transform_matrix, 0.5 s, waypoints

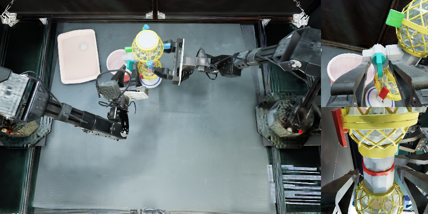R 176 15 166, 10 99 0, -99 10 1, 59. L 144 79 159, 99 -10 -3, -9 -93 35, 27. Camera -207 -15 934, 27 -1 -96, 0 -100 1
right matrix: -0.008 -0.995 0.104 0.176 0.000 0.104 0.995 0.015 -1.000 0.008 -0.001 0.166; gripper: 0.059
left matrix: 0.064 -0.086 0.994 0.144 0.350 -0.931 -0.103 0.079 0.935 0.355 -0.029 0.159; gripper: 0.027

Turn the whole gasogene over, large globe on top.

right matrix: -0.004 -0.994 0.106 0.173 0.011 0.106 0.994 -0.007 -1.000 0.006 0.011 0.168; gripper: 0.060
left matrix: 0.063 -0.091 0.994 0.096 0.350 -0.931 -0.108 0.083 0.935 0.354 -0.027 0.160
